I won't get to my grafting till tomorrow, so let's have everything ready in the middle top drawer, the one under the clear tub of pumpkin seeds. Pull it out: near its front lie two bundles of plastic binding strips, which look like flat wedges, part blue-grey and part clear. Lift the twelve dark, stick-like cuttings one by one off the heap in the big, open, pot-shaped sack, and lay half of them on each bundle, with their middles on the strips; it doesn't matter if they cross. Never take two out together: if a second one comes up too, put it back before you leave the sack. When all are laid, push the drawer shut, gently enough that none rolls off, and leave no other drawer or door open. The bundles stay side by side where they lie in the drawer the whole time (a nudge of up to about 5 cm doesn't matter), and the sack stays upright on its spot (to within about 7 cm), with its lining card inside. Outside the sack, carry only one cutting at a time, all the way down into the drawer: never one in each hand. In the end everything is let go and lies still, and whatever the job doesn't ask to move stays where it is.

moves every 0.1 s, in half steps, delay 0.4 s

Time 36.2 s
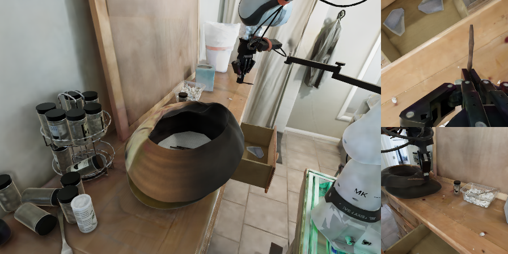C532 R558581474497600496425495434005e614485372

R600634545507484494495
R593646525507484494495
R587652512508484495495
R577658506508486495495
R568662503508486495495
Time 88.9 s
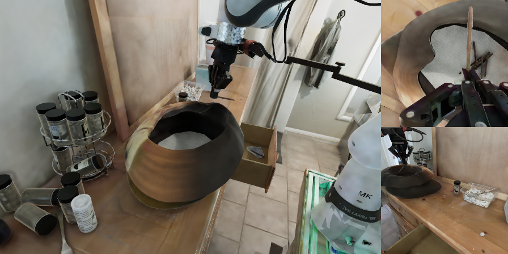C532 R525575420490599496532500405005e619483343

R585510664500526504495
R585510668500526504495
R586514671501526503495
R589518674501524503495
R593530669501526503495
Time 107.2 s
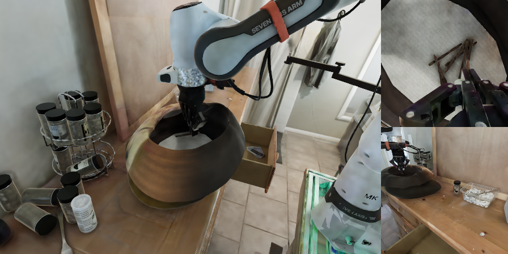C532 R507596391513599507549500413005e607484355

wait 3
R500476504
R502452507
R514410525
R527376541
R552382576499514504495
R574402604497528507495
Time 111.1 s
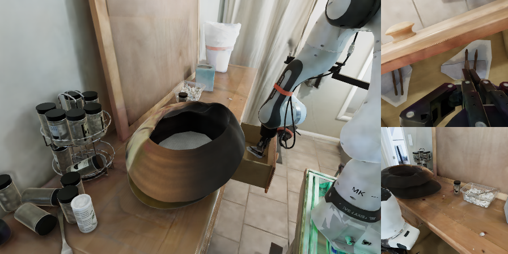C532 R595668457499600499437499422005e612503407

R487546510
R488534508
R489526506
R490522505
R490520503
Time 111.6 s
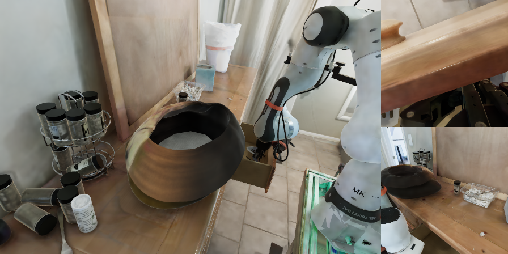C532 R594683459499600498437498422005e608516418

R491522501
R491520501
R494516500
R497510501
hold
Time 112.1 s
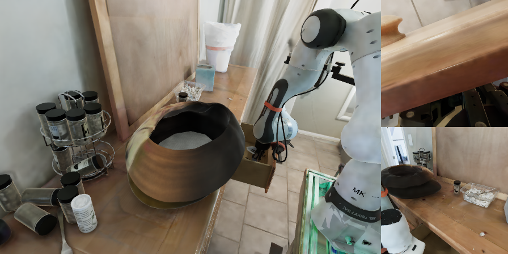C532 R594685459500600499437499422005e607518419

R501498503
R502494501
R500494500
R501494498
R501494498
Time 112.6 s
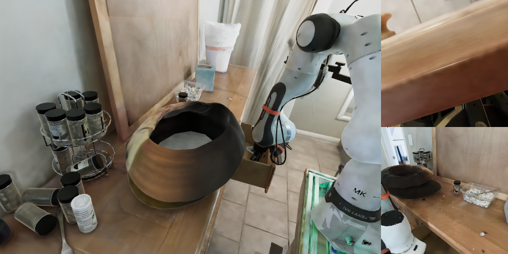C532 R593687459500600499437500422005e606520421

R501494498
R501494498
R501494498
R501494498
R501494498500500500514
R501496498500500500508
R500496496500500500506
R500498494
R500498494
hold
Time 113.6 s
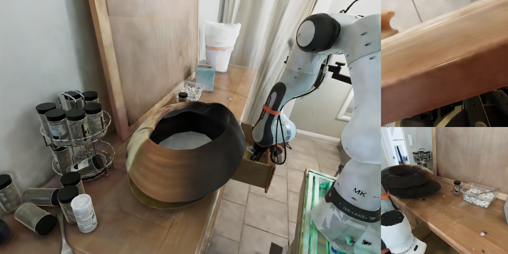C532 R593687460500600500437500422010e606520421

hold
hold
hold
hold
hold
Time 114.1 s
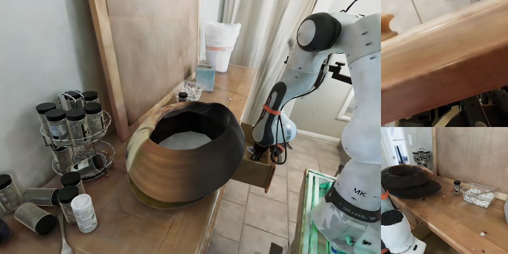C532 R593687459500600500437500422012e606519420

R499476502
R499450502
R500402500
R501360496
R502326490
R501304486
R501294481
R500294478
R488300480
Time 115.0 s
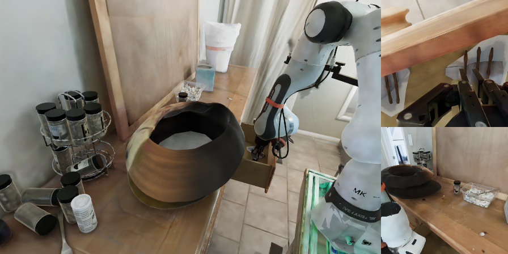C532 R593675462500600502437501422012e608511413

R477306482
R456314485492496499500
R440322490491494496500
R417332498488492493500
R395342506487494490500
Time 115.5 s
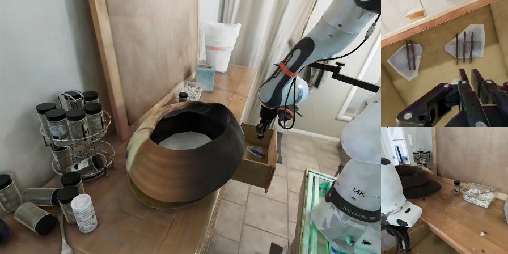C532 R591640462501600502436502423012e614490386

R374356505485494488500
R364370503484494487500
R358384486484492485500
R356396474482492485500
R356416451487492490500
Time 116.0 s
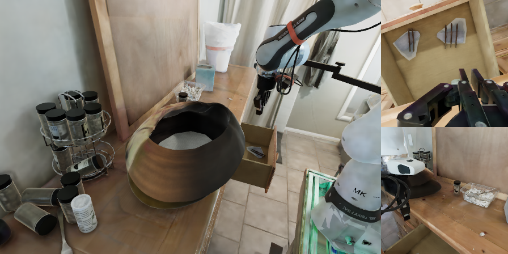C532 R579607461505600498439502421012e617483365

R357430432493492497500
R365450407496492500500
R369460385497492503500
R379470365496494505500
R387472353495494507500
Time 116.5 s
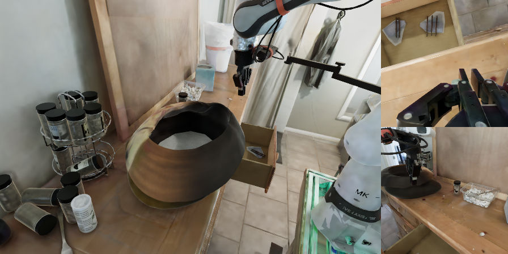C532 R554585454512599494444502417012e614483363

R395476346497494507500
R402482342497494507500
R405502345500492506500
R404522349499492508500
R418566378499496508500
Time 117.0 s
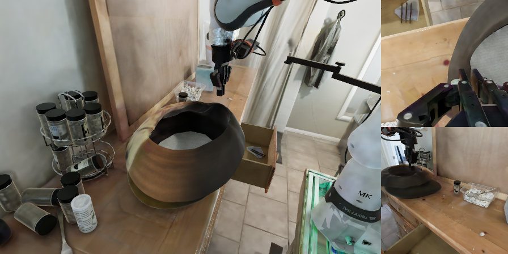C532 R529579432510599496449502414012e612483358

R431606407497498507500
R454622446494500504500
R467624470492502503500
R472598489493502502500
R474572496
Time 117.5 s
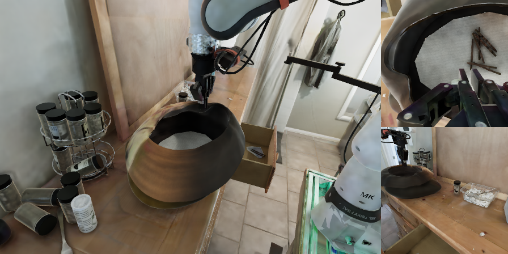C532 R513582405508600499454503411012e612483352

R475542499
R475520497
R477508498
R479502498
R479502498
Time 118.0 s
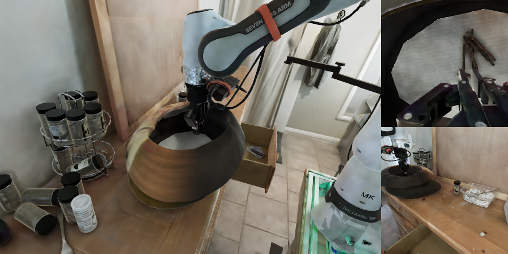C532 R511600399507600497453501412012e607484357

R482502497
R485502501
R489502502
R494502504
hold
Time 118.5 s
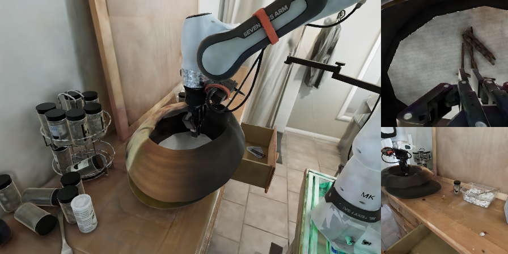C532 R509602399507600497453500412012e606484359

hold
R504498501
R504498501
R503498499
R503498499
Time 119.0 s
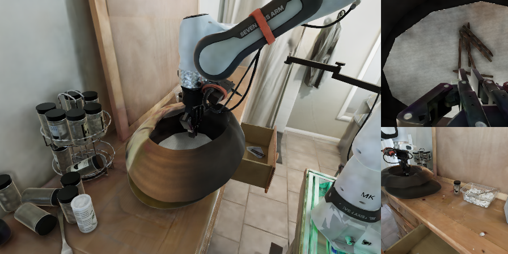C532 R507602399506600496453499412012e605485360

R503498499
R503498499
R504498500
R504498501
R504530500
R504564500
R503588497
R501600496
R500592496
R497578497
R497560497
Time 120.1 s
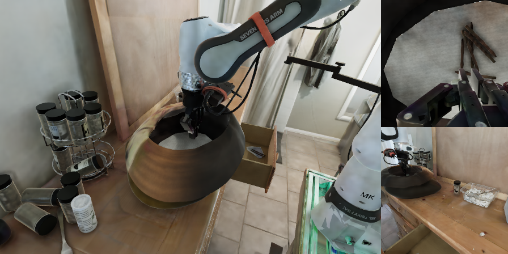C532 R508605399507600497454500411012e604485362

R496548499
R498540499
R500536500
R502532501
R502532501
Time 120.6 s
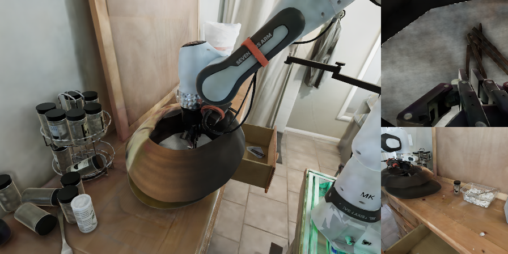C532 R508619399507600496454500411012e599487369

R502526501
R502520501
R504516501
R504514501
R504514501501502503488
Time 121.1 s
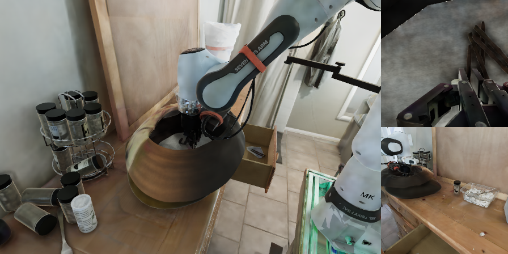C532 R508623399507600496454500411012e597489372

R504514501501502503488
R504514500500502500491
R505514498500500500495
R505514498500500500495
R505514498500500500495
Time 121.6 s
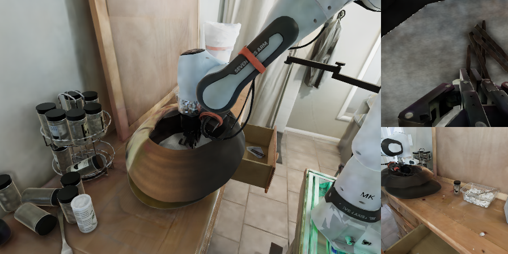C532 R507624399506600496453500411007e597489372

R505514498
R505514498
R505514498
R505514498
R505496498
R505480498
R506462496
R506446496
R506414496
R506388496
R502366494
R497356492497494497495
R495374490497494497495
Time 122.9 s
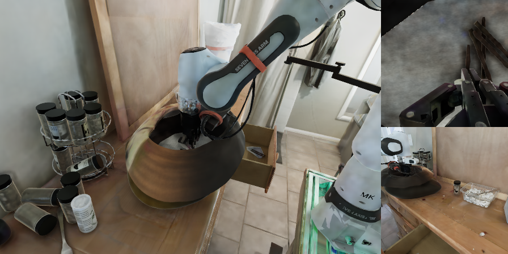C532 R507622400505600497452500412005e598488371

R497398486495494496495
R500436483493494497495
R503462480493494497495
R505478481493494497495
R505482481493494497495
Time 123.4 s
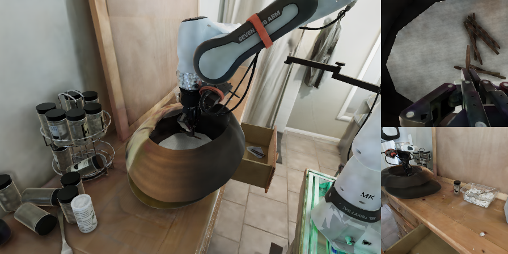C532 R505602402505600499451502413005e604485362

R505482481493494497495
R505482481493494497495
R504482484494494498495
R504486491
R503490497
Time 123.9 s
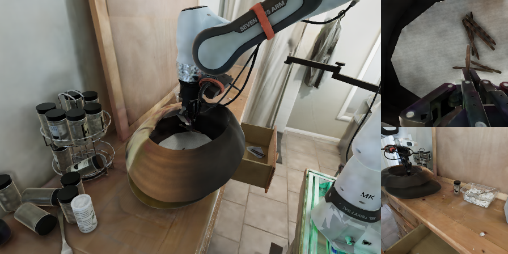C532 R505598402505600499451502413005e605485360

R504496501
hold
hold
hold
hold
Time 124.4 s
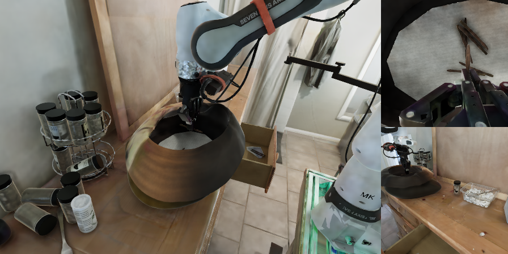C532 R505596399506600497454500411005e605484359

R499504497
R499504497
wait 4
R501478503
R502452505
R514408525
R526370542
R553374580501502503495
R576392609502504505495
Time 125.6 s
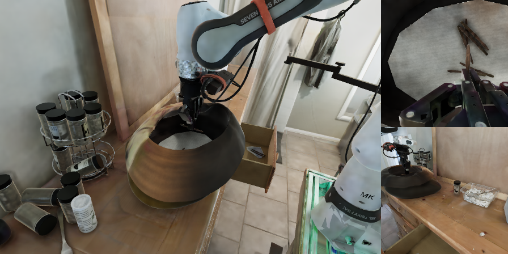C532 R506595399506600496454500411005e606484358

R595436631502504507495
R606474642500504506495
R607498644500504506495
R608510643
R604512641502504507495
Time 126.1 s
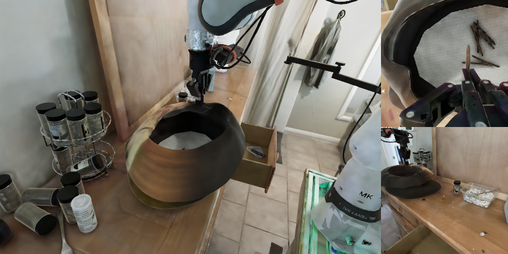C532 R513577411505600497452500412005e611483354

R596512645503502508495
R592514649503502508495
R590518655506502507495
R590518661506502507495
R590516666507502505495
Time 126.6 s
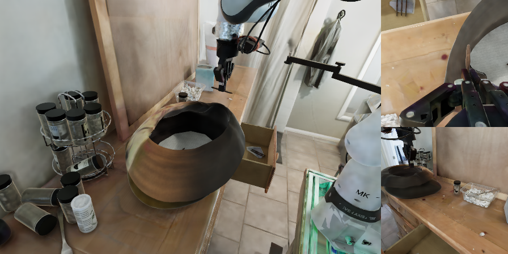C532 R534576438502600495449497414005e614483355

R592520666505502504495
R595526665505502504495
R600546657505502504495
R606562648505502504495
R611586629508504497495
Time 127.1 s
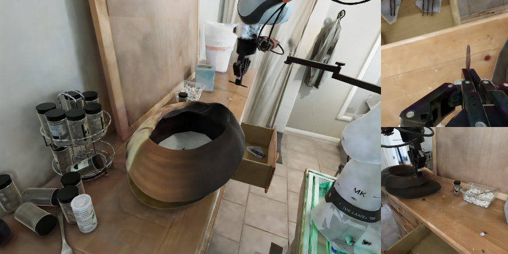C532 R554578464497600496446495416005e615484364

R614602611511504489495
R611620584513504484495
R605632560514504480495
R600644535514504480495
R596652518514506480495
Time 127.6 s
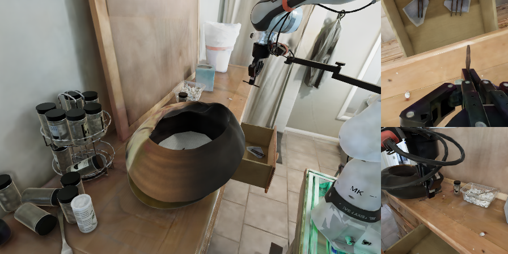C532 R575588487494600497442494418005e616487379

R585658507514508480495
R575664505514510480495
R558670505512508485495
R547676507510504491495
R530680512508502495495
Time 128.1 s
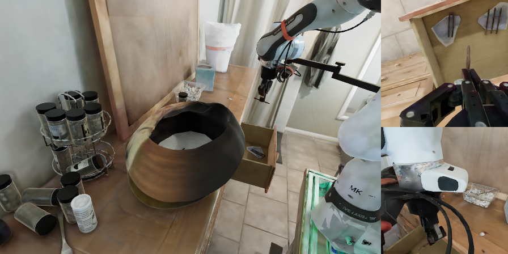C532 R596613495505600502440504420005e617492391

R518684514506502496495
R507684516506500496495
R498684521506500496495
R494668528508500497495
R493652529508500497495
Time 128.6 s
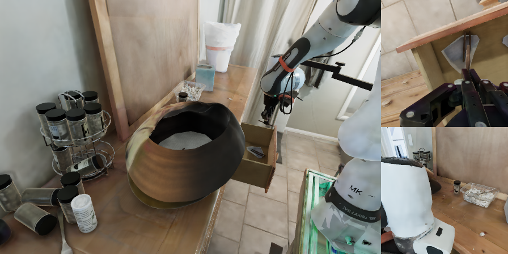C532 R607645493511599504438510422005e617501405

R495620530508498495495
R497594531508498495495
R497566531508498495495
R497546529508498495495
R499528525508498495495
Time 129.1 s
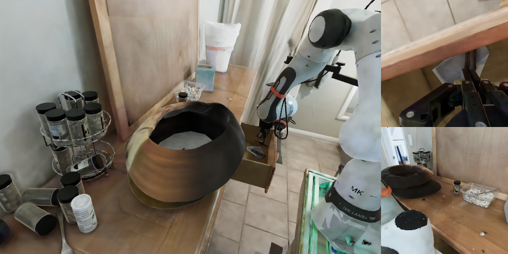C532 R608675491510599503437509423005e614518421

R498516523508498497495
R497508520508498497495
R497504518508498497495
R498504516508498497495
R499506514506498496495
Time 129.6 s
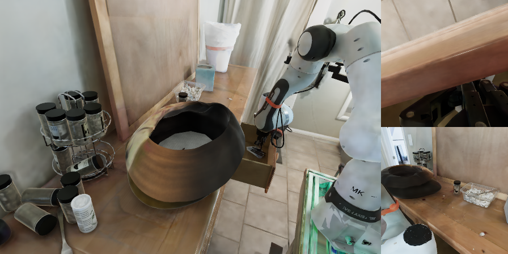C532 R608686493511599504437510423005e612528426

R498506510506500496495
R497506507
R499504504
hold
hold
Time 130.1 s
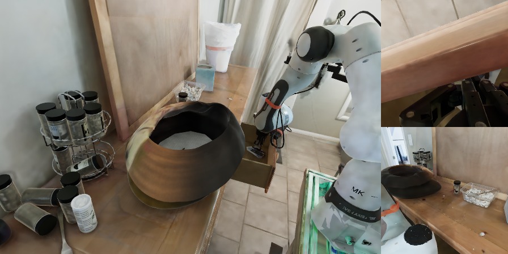C532 R608686494512599506438512423005e612528426

R504498501
hold
hold
hold
hold
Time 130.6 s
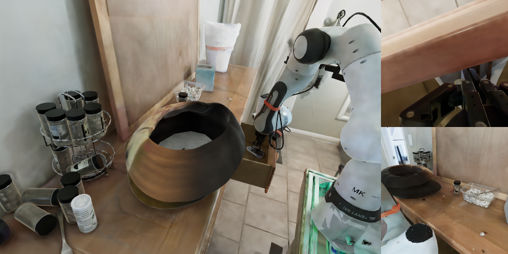C532 R608687495513599507438514423005e610529427

R499498497499500502514
R499498497499500502508
R499498497499500502506
hold
hold
hold
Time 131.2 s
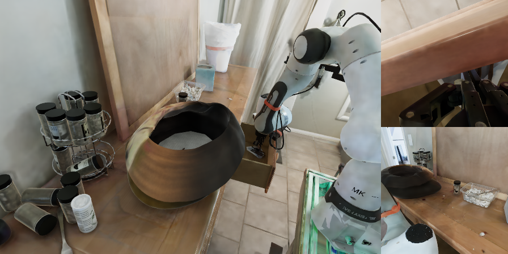C532 R608687495513599507438514423010e610529427

hold
hold
hold
hold
hold
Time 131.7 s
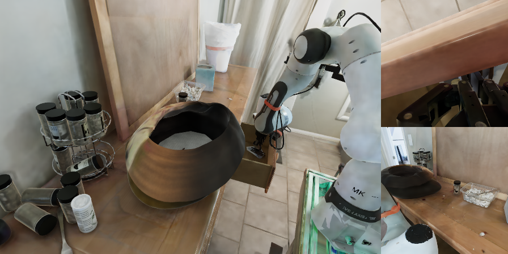C532 R608687495513599507437514423012e610529427

R501472498
R501448498
R501400498
R503360493
R506326485
R507306477493498497500
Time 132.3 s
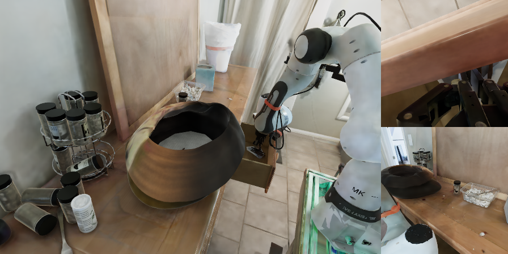C532 R607686496512599508437514423012e611528426

R503300471493500497500
R498302467492500499500
R485308466494500500500
R474314468493500502500
R458322471492512503500
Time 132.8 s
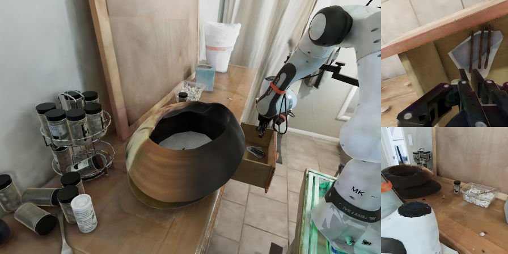C532 R607662499512599510438516423012e613513416

R444328474493522506500
R422336480495538509500
R404344488496552511500
R382356489495560513500
R370366488495564513500
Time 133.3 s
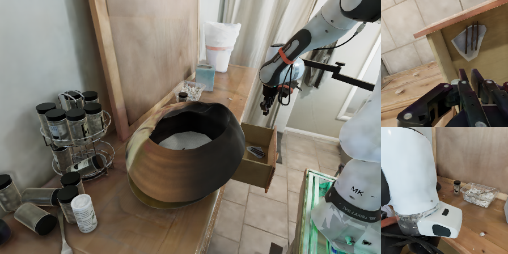C532 R604627499513599509436516424012e616495397

R361382472495568513500
R355392454494570515500
R354410428493564512500
R356422408493558512500
R361440384494554510500
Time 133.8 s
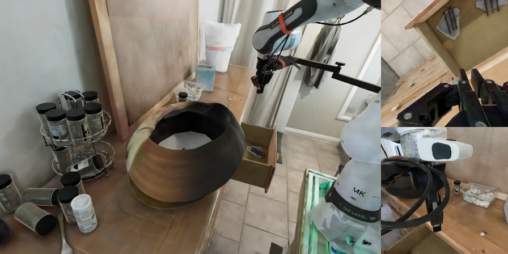C532 R587598497509599507416511447012e615489385

R366454369494550510500
R377470352494548510500
R385482342495546509500
R395490335493546508500
R397492334495546509500
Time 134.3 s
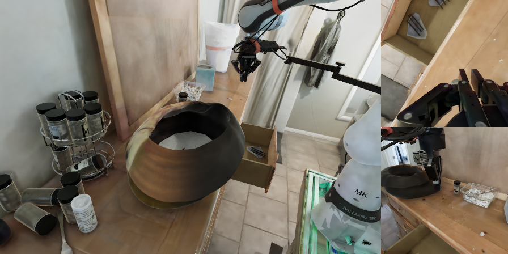C532 R561582486504600505402505480012e612487377

R396492335495546509500
R396490337496546509500
R395490339496546511500
R394490343496546511500
R393492345498546512500
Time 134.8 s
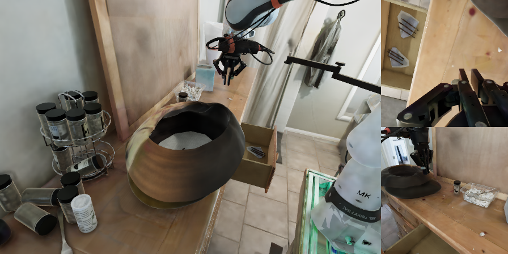C532 R539579460500600504400500507012e612484365

R391492349498546512500
R393514351498548512500
R393534356497548514500
R414576383496536511500
R433610408493524508500
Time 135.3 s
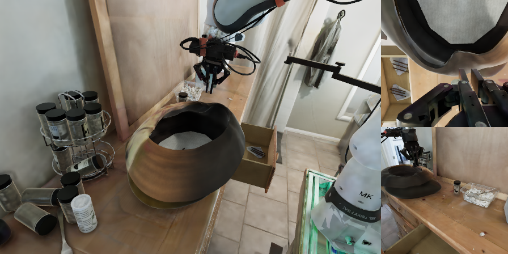C532 R519577431497600505405496532012e613483356

R455622444492514503500
R468622471493510502500
R476596484495506502500
R476572489495506502500
R481540488495504502500
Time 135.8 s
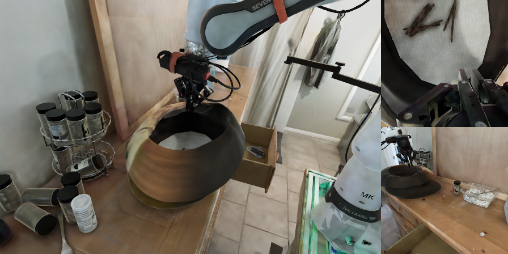C532 R503586409493599507414490550012e610483353

R481518488497504503500
R483506489
R485502490
R487504489
R487504489
